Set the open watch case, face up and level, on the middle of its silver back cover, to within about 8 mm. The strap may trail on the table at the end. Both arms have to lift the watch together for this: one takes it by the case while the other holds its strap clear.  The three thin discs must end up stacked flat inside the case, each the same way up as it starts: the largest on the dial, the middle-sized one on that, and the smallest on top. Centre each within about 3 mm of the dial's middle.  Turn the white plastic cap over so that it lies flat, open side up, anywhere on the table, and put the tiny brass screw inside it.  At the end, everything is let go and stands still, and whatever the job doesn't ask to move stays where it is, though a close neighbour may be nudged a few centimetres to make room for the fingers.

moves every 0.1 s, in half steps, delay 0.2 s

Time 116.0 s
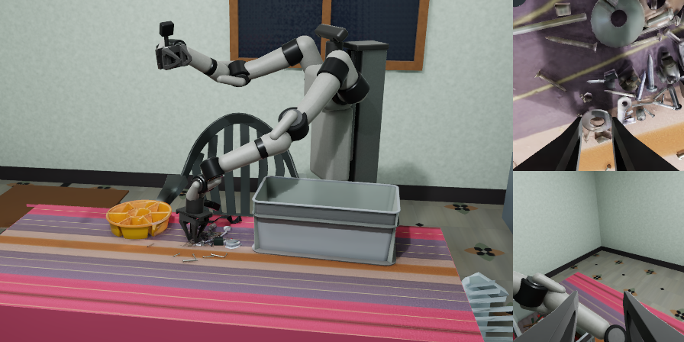C520 R451564680557497418418510443037e488593776 L454704647493599490583501444024e533611661

L502504504
L502504504
L500502500
hold
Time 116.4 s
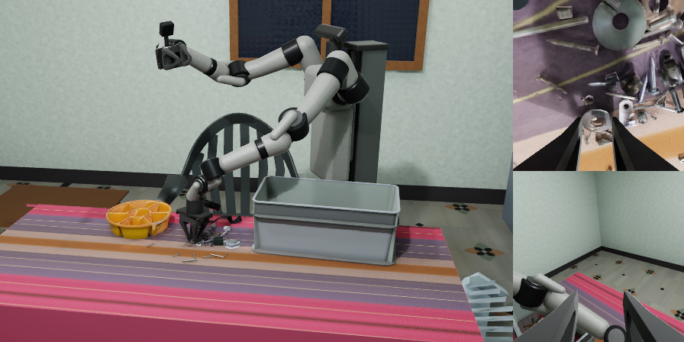C520 R451564680557497418418510443037e488593776 L454704647492599491583501444024e533611661

hold
hold
hold
L500500500498500500514
L500500500498500500505
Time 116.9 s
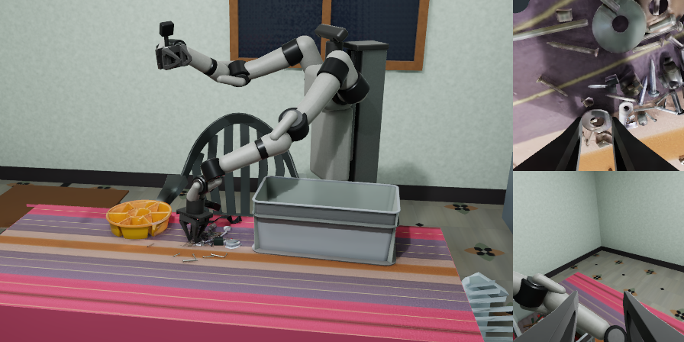C520 R451564680557497418418510443037e488593776 L454705648492599491582502443024e533612661

hold
hold
hold
hold
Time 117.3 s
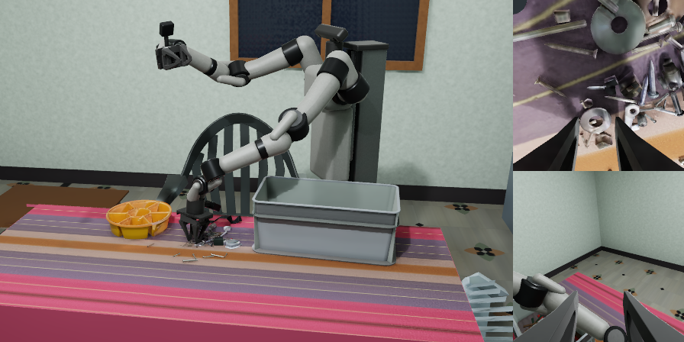C520 R451564680557497418418510443037e488593776 L454705647492599491582501443030e533612661

hold
L500498500
L498496500
L496494500
L496492500
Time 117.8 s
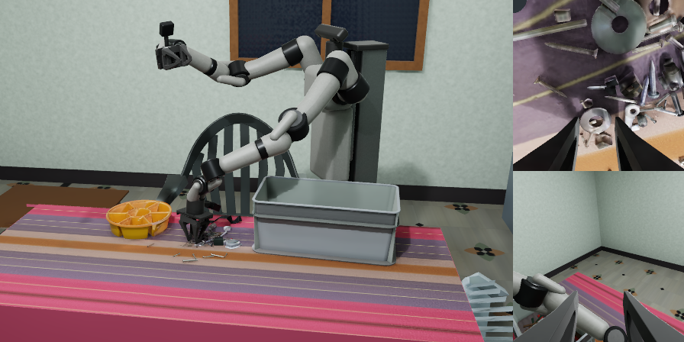C520 R451564680557497418418510443037e488593776 L454705647492599491582501443030e533612661

L498490498
L500488498
L500484498
L498484500
L500488502
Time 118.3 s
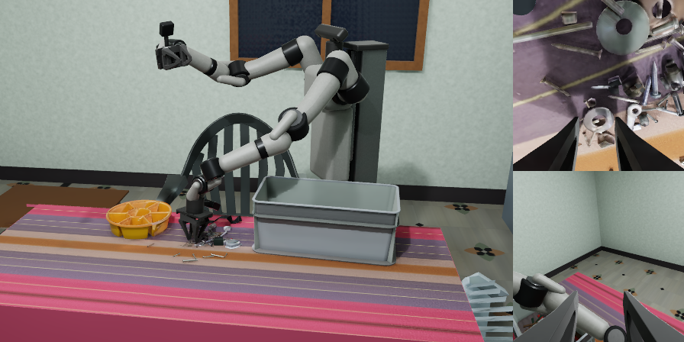C520 R451564680557497418418510443037e488593776 L454704649492599492583502444030e533611661

L500492508
L500494510
L500494508
L500494506
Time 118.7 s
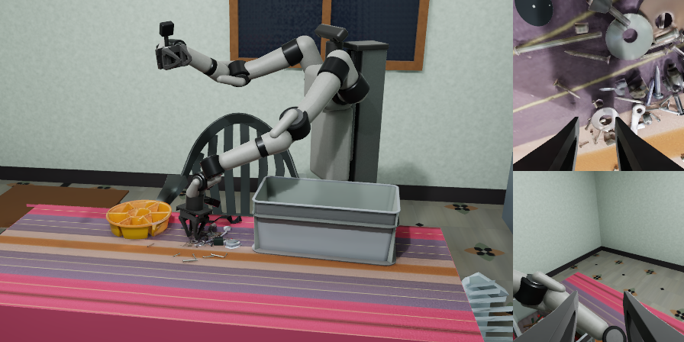C520 R451564680557497418418510443037e488593776 L454703651492599492582502443030e534610660

L500494510
L498494510
L500496504
L500496502
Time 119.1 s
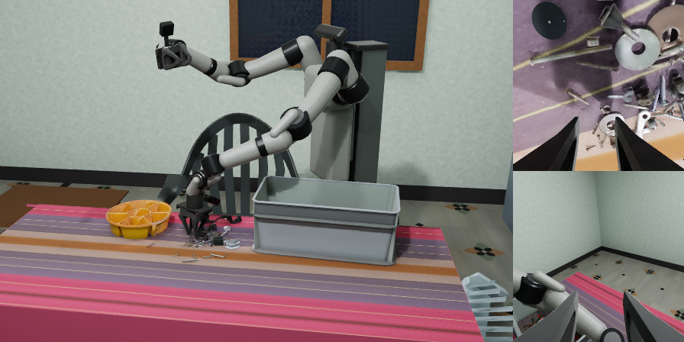C520 R451564680557497418418510443037e488593776 L454702653492599492582502443030e535610660

L500496506
L500496508
L500494506
L500494504
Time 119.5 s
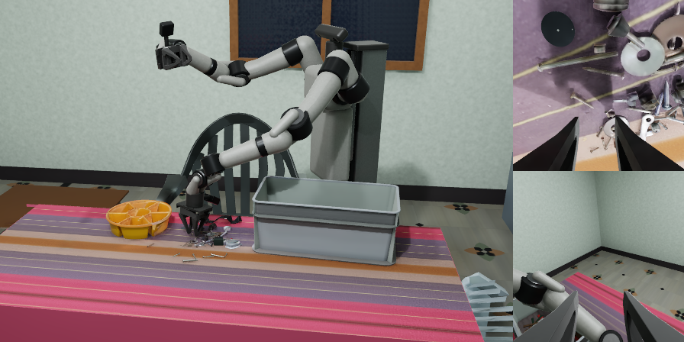C520 R451564680557497418418510443037e488593776 L453702655492599492582502443030e535610659

L500496502
L500496502
L500500500
L500504498
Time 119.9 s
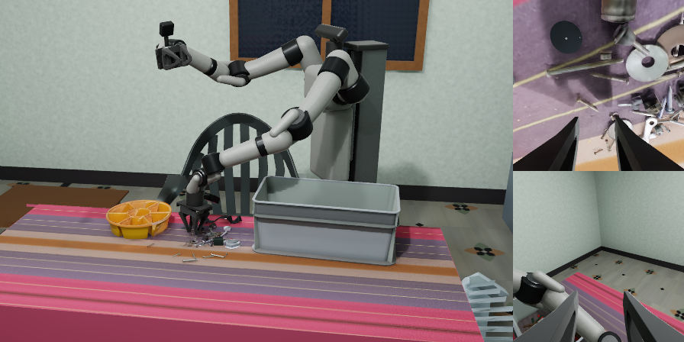C520 R451564680557497418418510443037e488593776 L453702656492599492582502443030e535610659

L500506496
L500506498
L502508496
L498504500
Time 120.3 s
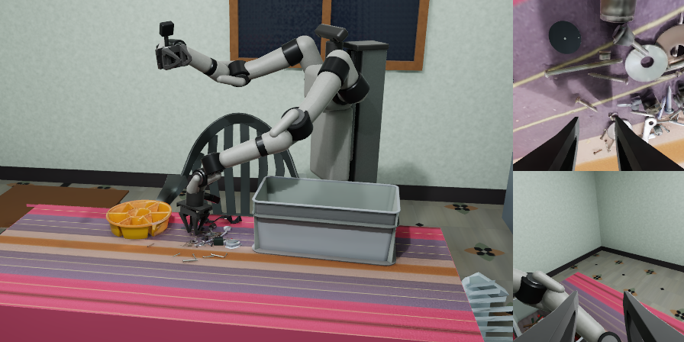C520 R451564680557497418418510443037e488593776 L454702656492599491582501443030e535610659

L498504500
L498506498
L498506498
hold
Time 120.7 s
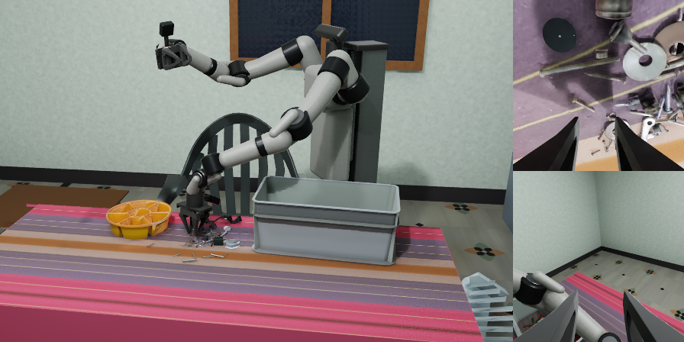C520 R451564680557497418418510443037e488593776 L454703655493599490582501443030e535611660

hold
hold
hold
hold
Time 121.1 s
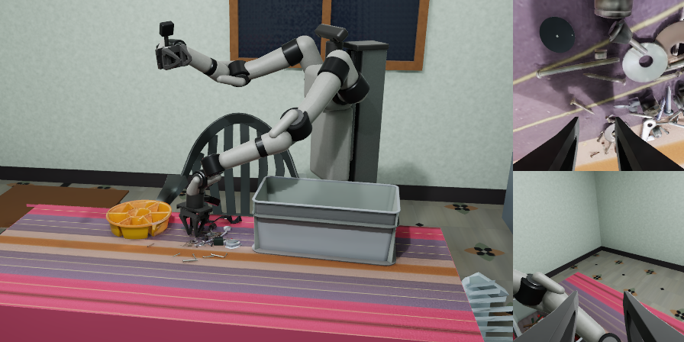C520 R451564680557497418418510443037e488593776 L454703655493599490582501443030e535611660

hold
hold
L500504500
L500504500
L500506502
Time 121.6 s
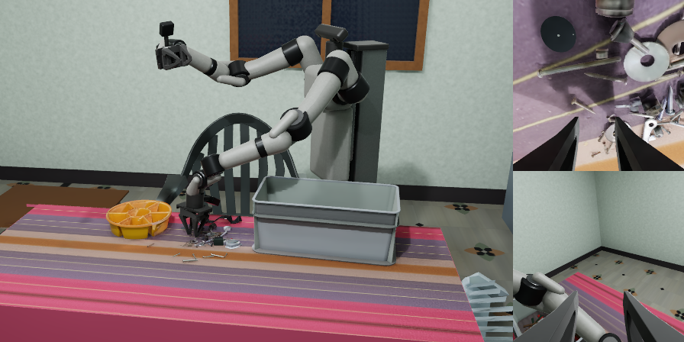C520 R451564680557497418418510443037e488593776 L453703655492599490582501443030e535611660

L500504502
L500504502
hold
L500502500
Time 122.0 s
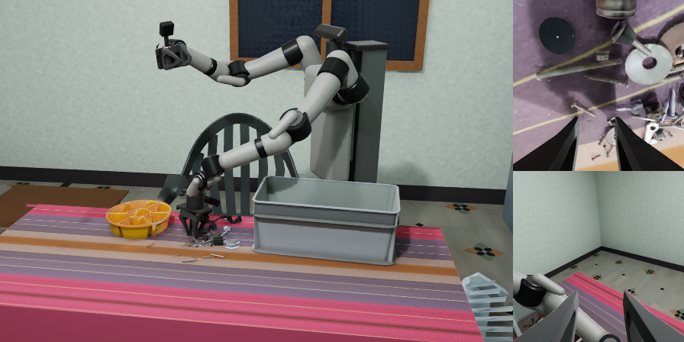C520 R451564680557497418418510443037e488593776 L453704655492599490582501443030e534612660

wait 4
L500502500
L500504500
L500504500
L502504500
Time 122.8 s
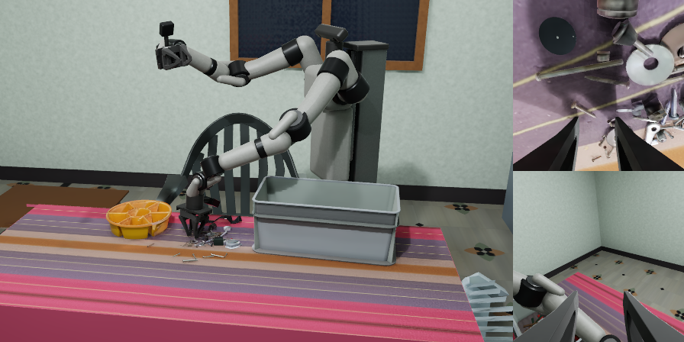C520 R451564680557497418418510443037e488593776 L453704655492599490582501443030e534612661

L504504500
L506504498
L506504498
L506504498
L506504498
L508504496
L508504496
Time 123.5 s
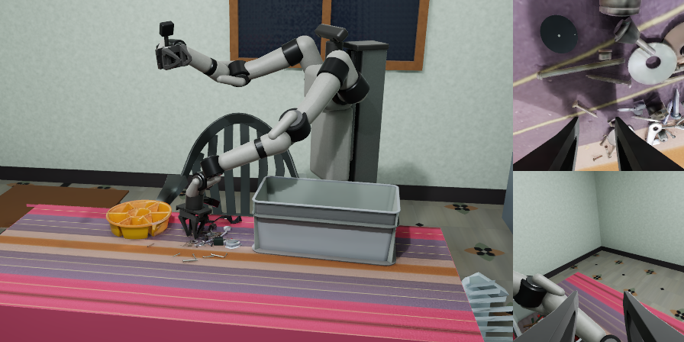C520 R451564680557497418418510443037e488593776 L453704655492599490582501443030e534612661

L510504496
L508504498
L506504498
L506504500
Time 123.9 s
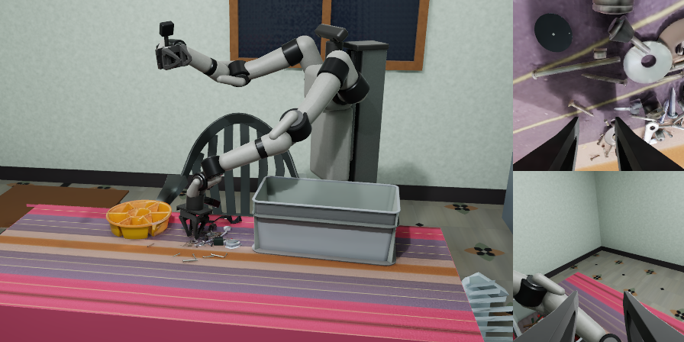C520 R451564680557497418418510443037e488593776 L453705655492599490582501443030e535612660

L504502502
L504504500
L504504500
hold
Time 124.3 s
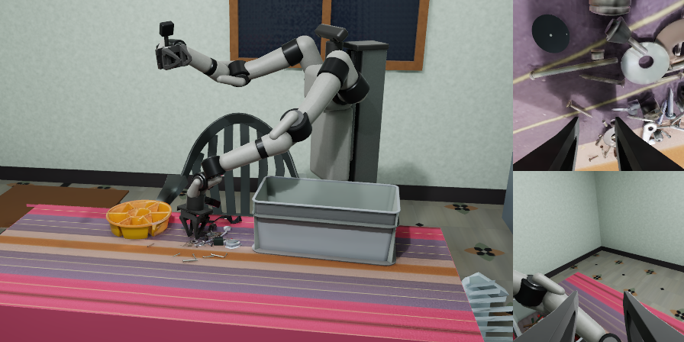C520 R451564680557497418418510443037e488593776 L454705655492599491582501443030e535612660

hold
L504502500
L504502500
hold
hold
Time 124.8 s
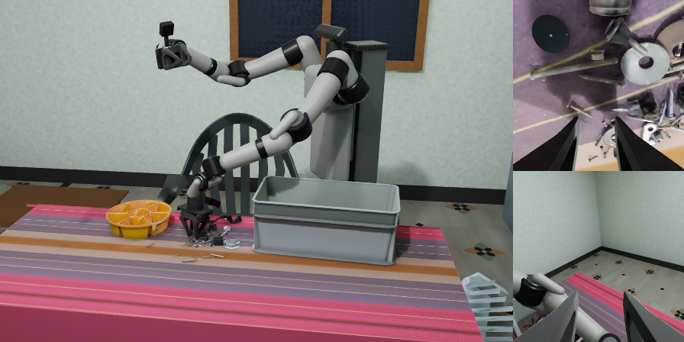C520 R451564680557497418418510443037e488593776 L454705655492599491582502443030e535612660

L504502498
L504502496
L504502496
L504500498
L506500496
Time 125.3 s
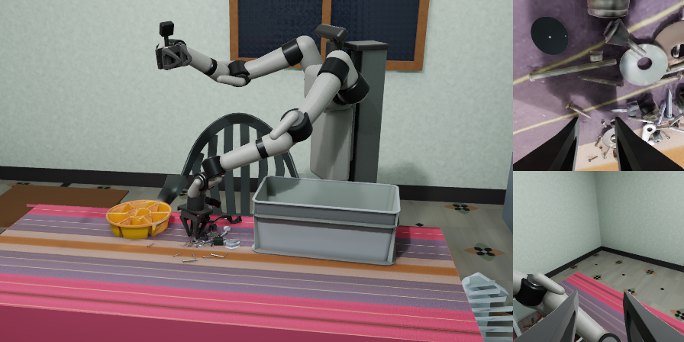C520 R451564680557497418418510443037e488593776 L454705655492599491582502443030e535612660

L506500494
L502500494
L500498494
L498498496
